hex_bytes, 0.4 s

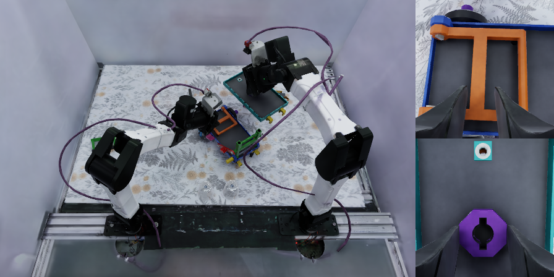R 153 696 614, -40 72 57, 82 0 57, 42. L 24 830 566, 74 41 53, 58 1 -81, 24. Camera 937, -1 86 50, 100 1 0

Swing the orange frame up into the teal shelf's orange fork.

800800800800800800FFF7E77F683E7DF7E8804BBE
